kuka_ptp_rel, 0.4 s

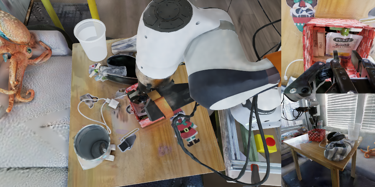R joints -12 -18 25 -134 3 119 71, 455 105 119, 5 -7 -100, 86 51 1, 30. Camera 461 357 649, 3 -45 -89, -100 -7 0

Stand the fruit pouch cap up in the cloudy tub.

PTP_REL {A1 -2.23, A2 0.68, A3 8.24, A4 -3.50, A5 -9.74, A6 5.60, A7 13.55}
GRIP(30.2)
